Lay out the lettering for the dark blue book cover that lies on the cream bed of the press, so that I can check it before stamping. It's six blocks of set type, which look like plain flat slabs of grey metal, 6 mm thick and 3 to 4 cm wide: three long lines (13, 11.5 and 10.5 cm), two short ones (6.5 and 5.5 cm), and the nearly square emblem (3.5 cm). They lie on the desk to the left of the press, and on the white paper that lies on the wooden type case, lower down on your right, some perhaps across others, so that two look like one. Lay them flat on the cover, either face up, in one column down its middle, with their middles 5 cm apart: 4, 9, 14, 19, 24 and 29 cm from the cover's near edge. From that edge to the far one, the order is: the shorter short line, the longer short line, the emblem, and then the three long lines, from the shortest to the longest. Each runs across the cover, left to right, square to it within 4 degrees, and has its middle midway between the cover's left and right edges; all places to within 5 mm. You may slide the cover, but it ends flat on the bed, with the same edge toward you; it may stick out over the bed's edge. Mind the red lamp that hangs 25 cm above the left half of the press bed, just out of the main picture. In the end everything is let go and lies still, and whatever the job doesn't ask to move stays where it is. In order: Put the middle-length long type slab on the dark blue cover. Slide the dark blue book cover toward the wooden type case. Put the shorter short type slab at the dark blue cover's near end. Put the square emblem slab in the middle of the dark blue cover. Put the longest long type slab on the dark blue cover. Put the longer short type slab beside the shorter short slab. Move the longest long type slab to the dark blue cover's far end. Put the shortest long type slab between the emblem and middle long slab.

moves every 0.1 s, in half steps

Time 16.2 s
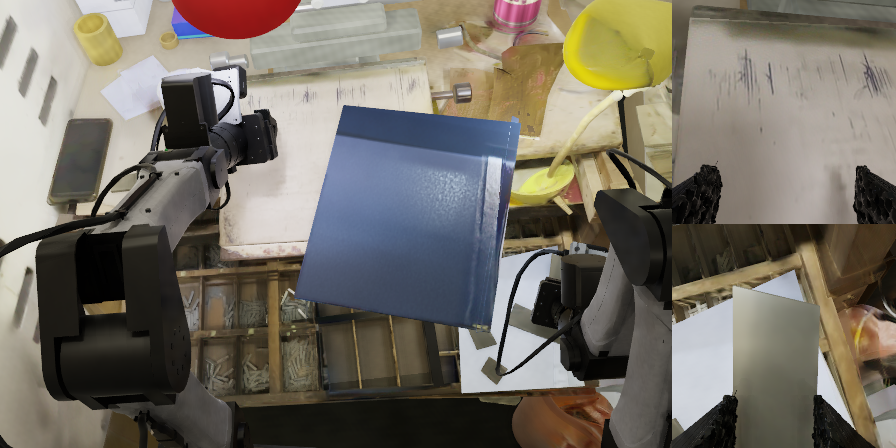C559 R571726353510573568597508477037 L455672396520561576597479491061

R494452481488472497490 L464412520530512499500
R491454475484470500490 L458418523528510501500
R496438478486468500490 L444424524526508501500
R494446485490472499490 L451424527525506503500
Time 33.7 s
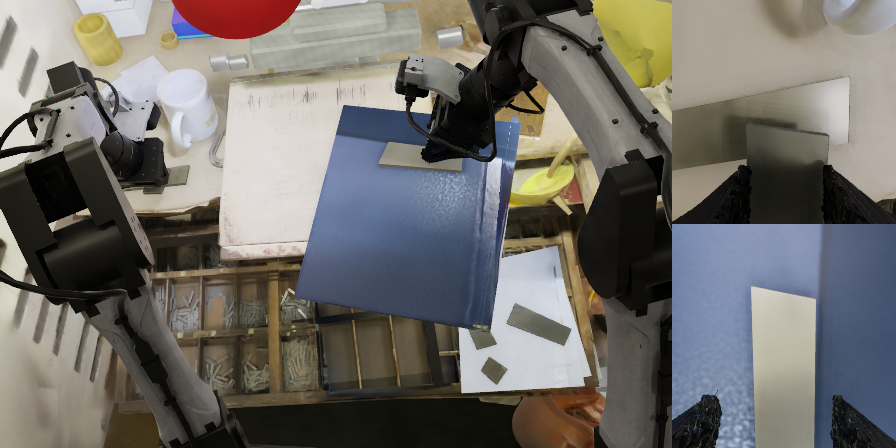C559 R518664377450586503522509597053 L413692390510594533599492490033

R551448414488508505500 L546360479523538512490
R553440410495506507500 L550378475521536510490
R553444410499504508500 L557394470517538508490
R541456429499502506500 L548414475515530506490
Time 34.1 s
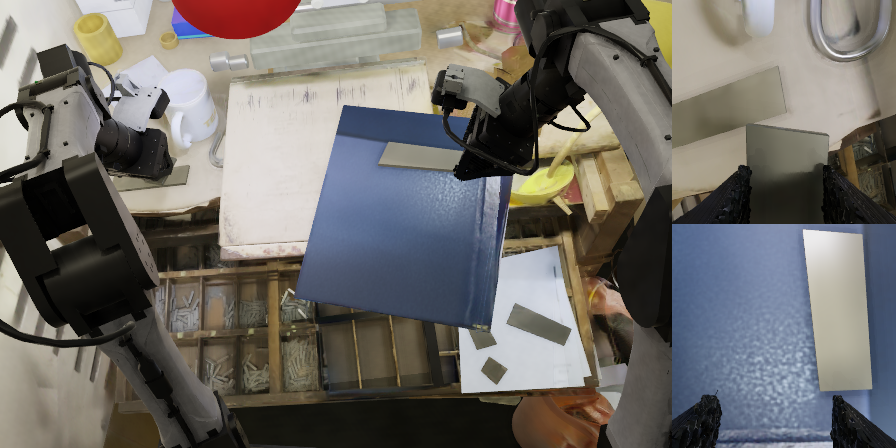C559 R527660368448585501526514595053 L419682386515592535597493476033

R541474431499502506500 L549418471515530506490
R543488429498502504500 L553420466515530508490
R552496418498504504500 L562416461515534508490
R542484437 L551418470517528508490
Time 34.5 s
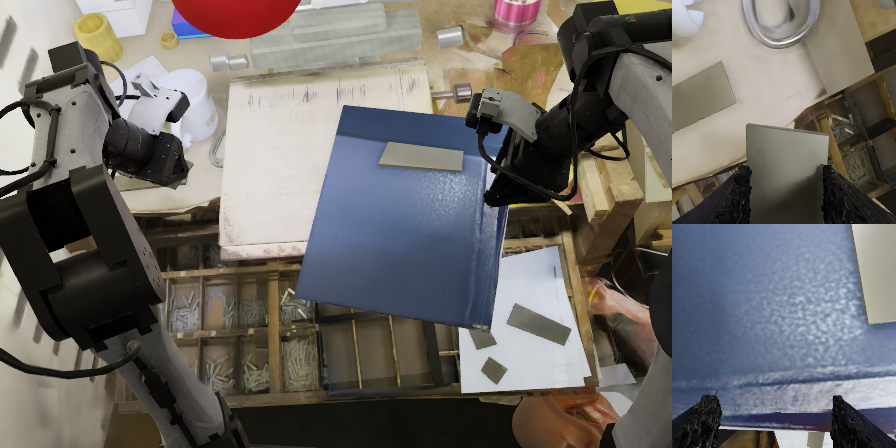C559 R536661357447584499530520593053 L428677381522592532591492460033

R538492444507502505500 L551420468519528506490
R538506444507502505500 L552426464517530506490
R547524435502502504500 L562428457515532506490
R537514456508502501500 L553430466517528506490
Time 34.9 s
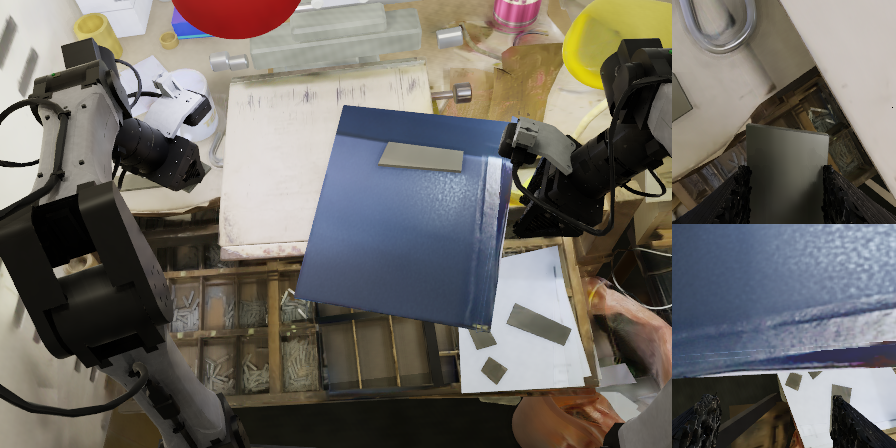C559 R544665347445583498533524591053 L436673376527592530585492448033

R531520467512500501500 L554432464517528506490
R529532469514502500500 L554436460517530504490
R536546462512504501500 L564438455517532504490
R529532473514502500500 L552440462517528504490
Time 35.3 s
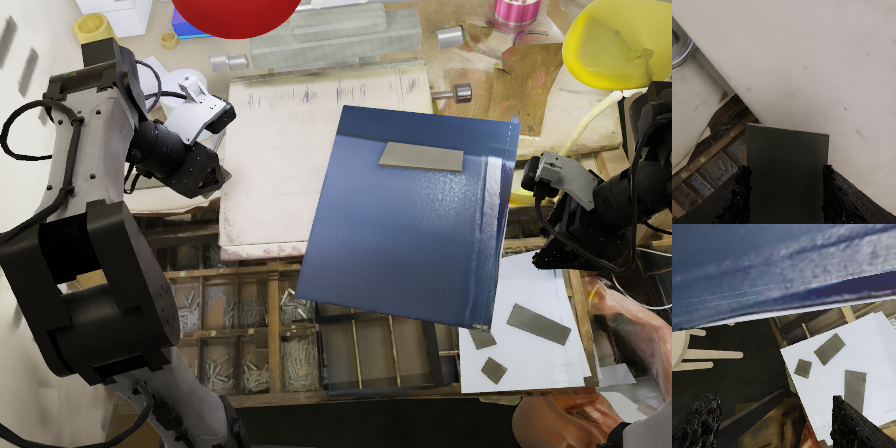C559 R549671341444583498535526590053 L444670372531591527578492438033

R522538484516502498500 L554440462517528504490
R519548486518502498500 L554444460517528504490
R522562480514504499500 L563446453515532504490
R519546490516504498500 L552448460515526504490
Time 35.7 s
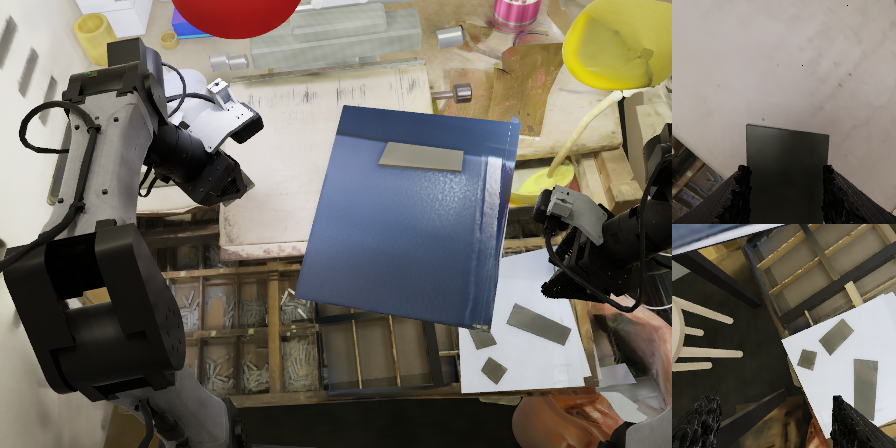C559 R553681336444583500538526589053 L453668366534591522568492427033

R514548499518504496500 L552448460516526502490
R510556501519504494500 L554452456514528502490
R510570495517506494500 L563452449514532502490
R510552501515506494500 L552452458514526502490
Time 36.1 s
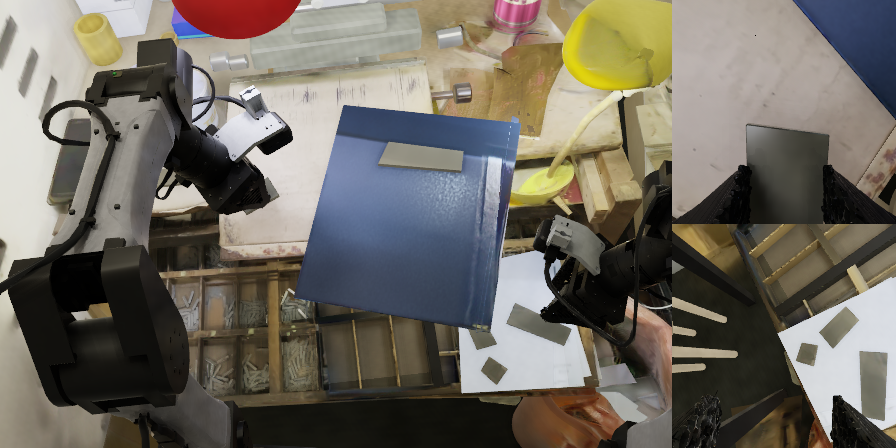C559 R555694332444583503540524588053 L463666360538591517556492417033

R509554509517508492500 L552454456516526500490
R505562513517510492500 L551458454514526500490
R502580504513512493500 L561460447514530500490
R503564508511512493500 L550458456514526500490
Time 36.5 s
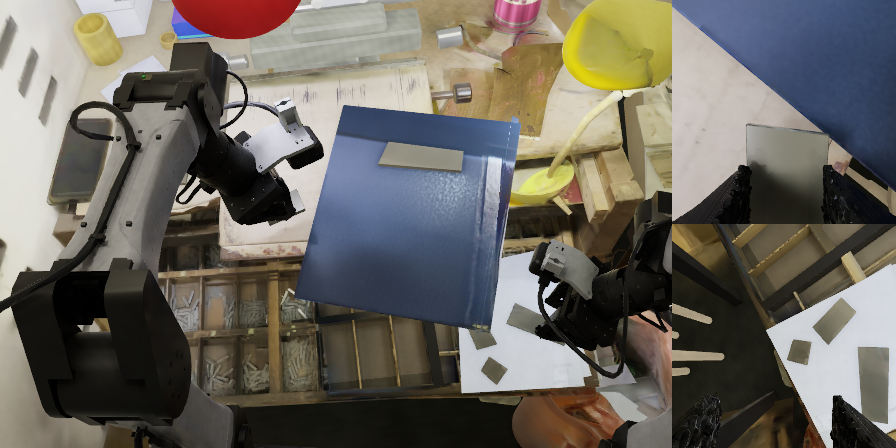C559 R555704330446583508544520588053 L472664355540591511543492410033

R501568514513512491500 L548460457516524500490
R498572518515512488500 L550462456516526500490
R495586513513514489500 L561464449516530500490
R495568513511512489500 L548464459516524500490
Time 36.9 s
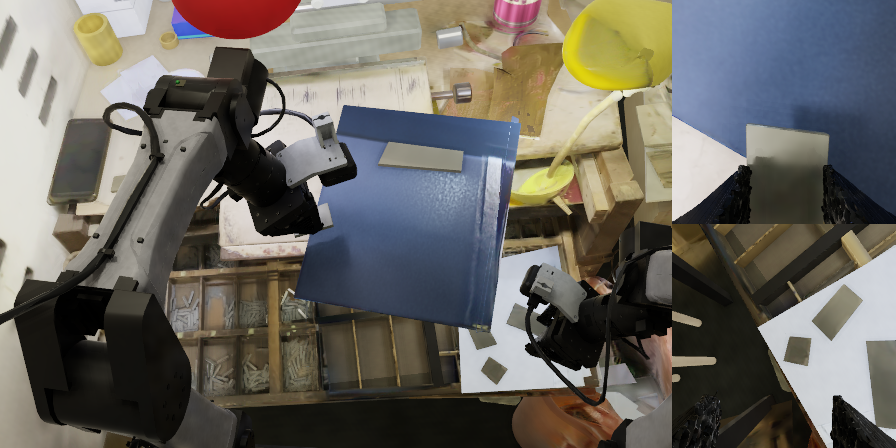C559 R554715329447584512548517586053 L480664350541591507532492406033

R496566521515512486500 L544466459514524499490
R495570529518514484500 L546468457514524499490
R488584521518514484500 L555468452514528499490
R494564521516514484500 L544468457514524499490
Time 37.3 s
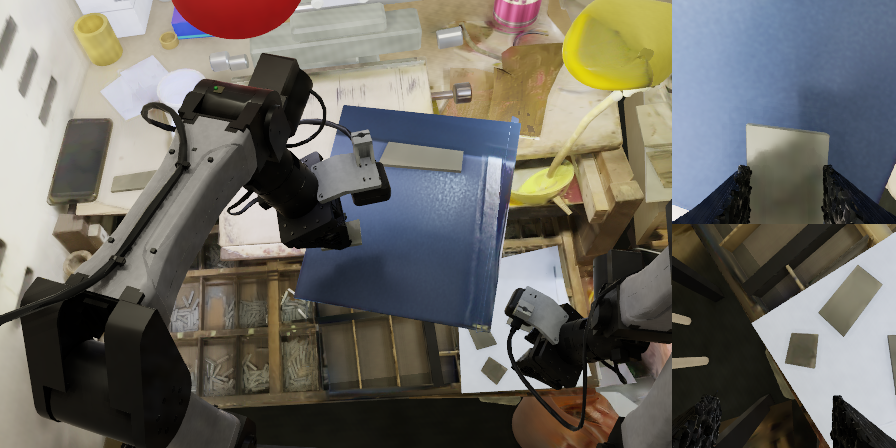C559 R551729326451586514552516584053 L491664343541591499516492402033

R496558535522516484500 L540470462516522498490
R493558547526518483500 L544474459516522498490
R486572538524518481500 L553476454516528498490
R492554535522518484500 L543474467518522496490
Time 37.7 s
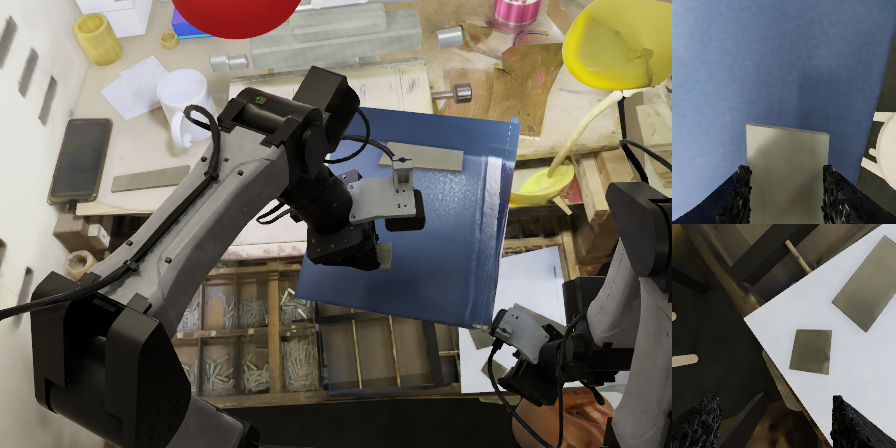C559 R547742324457589516555511583053 L500665335540591492501491400033

R495542547528520483500 L530480481518518496490
R496530559533520484500 L525486487518518496490
R493530551531518485500 L525490489518520496490
R495524549529518487500 L525492491517520494490
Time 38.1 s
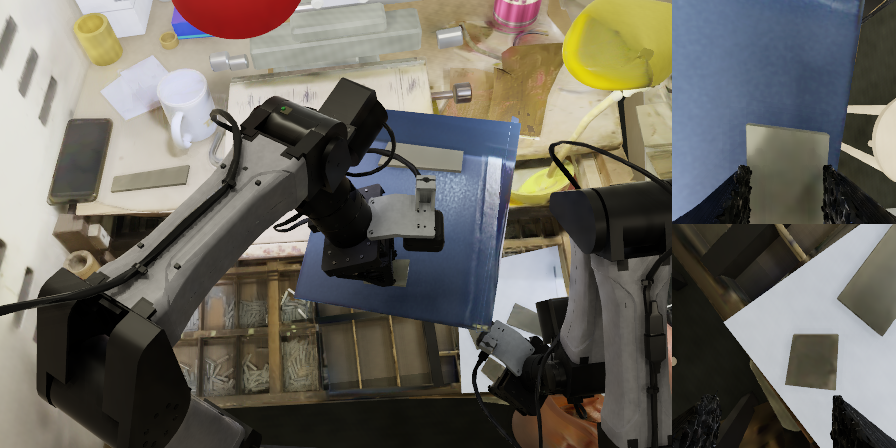C559 R546750325463590522559504581053 L503665331539591488492491401033

R498514553527516489500 L520494498517516494490
R500502552525514491500 L515490504517512494490
R501498550523512493500 L513492509517508494490
R502500542519510494500 L509496511515508494490
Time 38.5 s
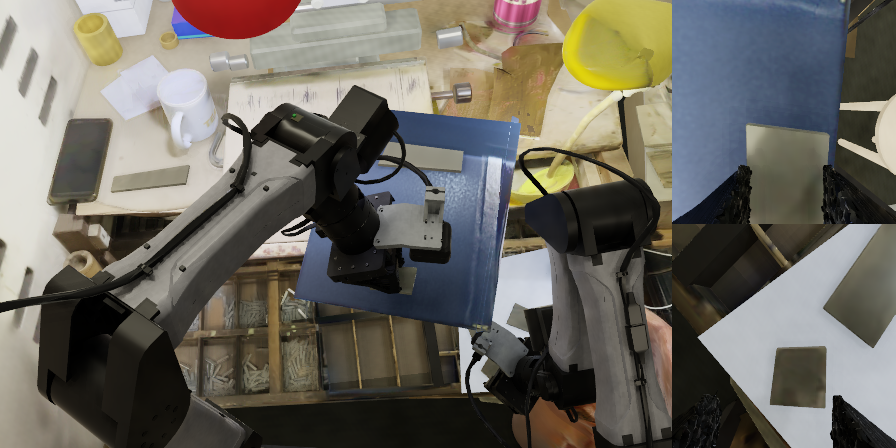C559 R545754327468590530562496579053 L505667329539591487486492401033

R502506534515510494500 L507500511515506494490
R501506532513508495500 L507500513515506494490
R501506530513508495500 L507500513515506494490
R501504530513508495500 L507496513515506494490
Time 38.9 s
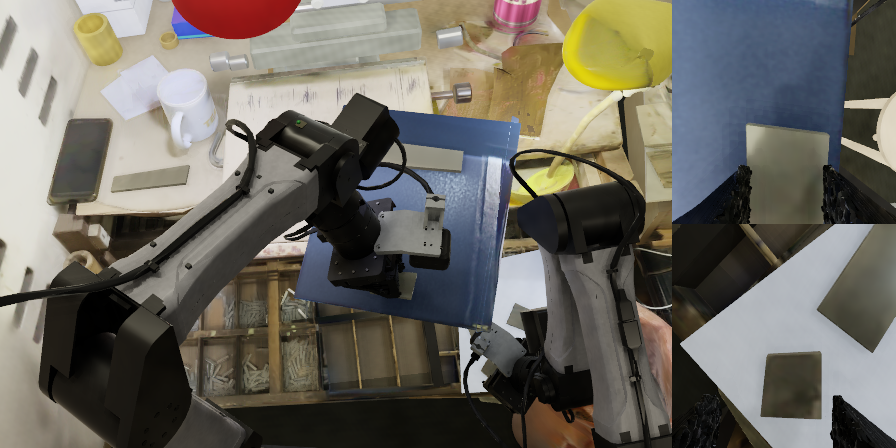C559 R545757329469590531563495578053 L505670329538591486484492402033

R501500526513506495500 L507492513515504494490
R501494526514506497500 L507486513515504494490
R501490526512506497500 L507484513515504494490
R501490526512506497500 L507484511515504494490
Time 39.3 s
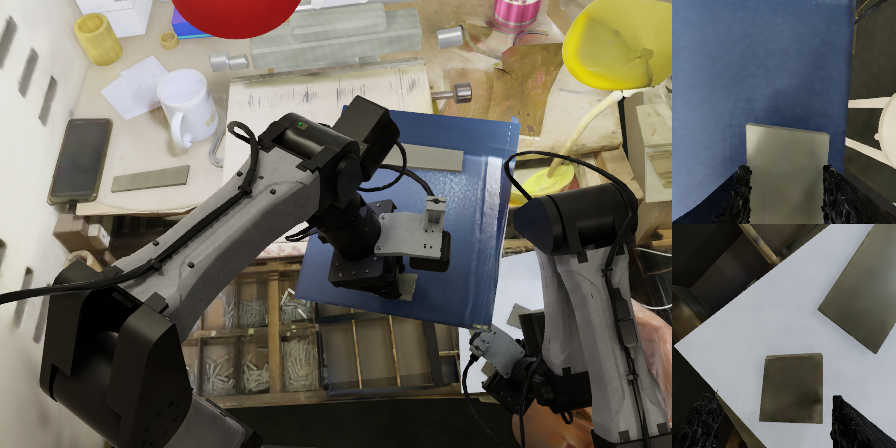C559 R545757329469590532563494577053 L505671329538591486483492402033

R501490524512506497500 L505484512513502495490
R501490524512506497500 L505484510513502495490
R500490520510504497500 L501484508512500497490
R501494512506504497500 L498486504510500497490
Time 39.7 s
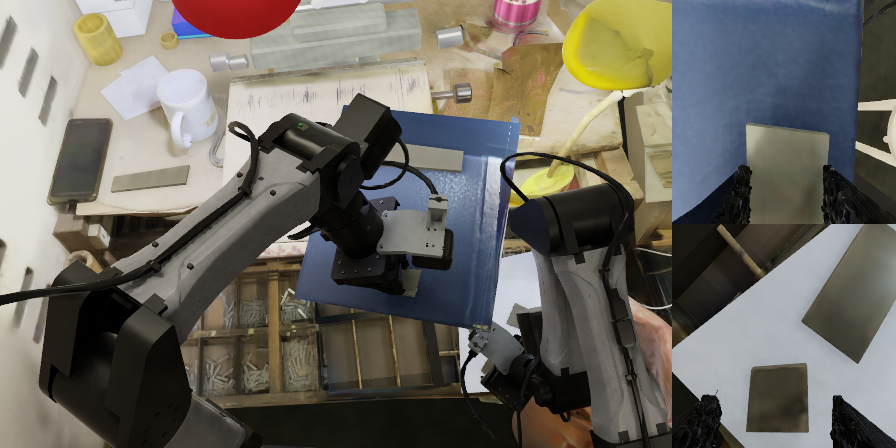C559 R545757331471589536564490576053 L506670330540591489482496402033

R503496506 L496488502508500499490
R500496504 L496494502
hold
hold
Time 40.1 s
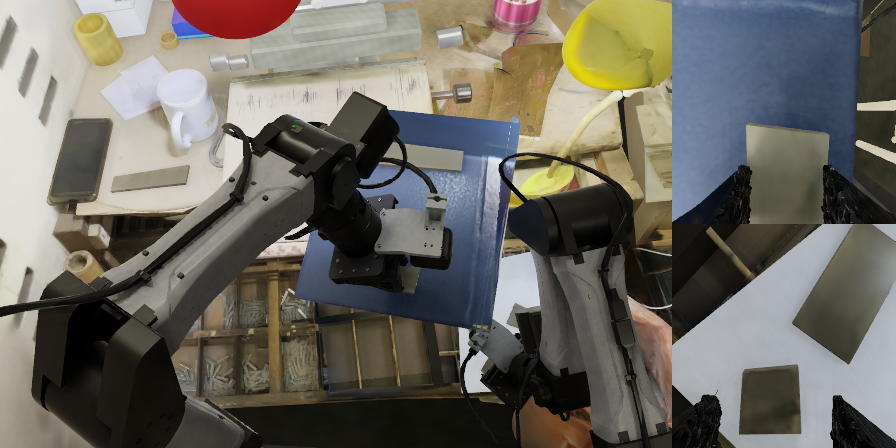C559 R545757332472589537565489575053 L506669331541591492482499402033

hold
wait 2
R498504496 L502508500
R497510494500498502500 L502514500498498500490
R498512496 L502514500
